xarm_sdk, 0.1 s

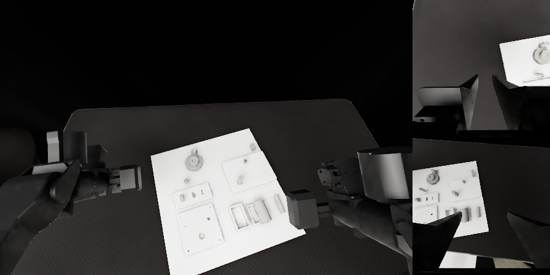R 401 -174 182, 50 9 -86, 16 -99 -2, 86. L 447 322 120, 42 7 -91, 16 -99 0, 26. Camera 273 48 605, 55 5 -84, 3 -100 -3
right.set_servo_cartesian([401.0, -174.0, 181.7, -178.9, -30.8, 8.3])
right.set_gripper_position(849)
left.set_servo_cartesian([446.8, 321.6, 120.0, -179.9, -25.2, 9.2])
left.set_gripper_position(260)

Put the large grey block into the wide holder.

right.set_servo_cartesian([408.1, -125.2, 118.1, -179.2, -20.6, 13.9])
right.set_gripper_position(850)
left.set_servo_cartesian([446.8, 321.7, 120.1, -179.9, -25.1, 9.3])
left.set_gripper_position(274)
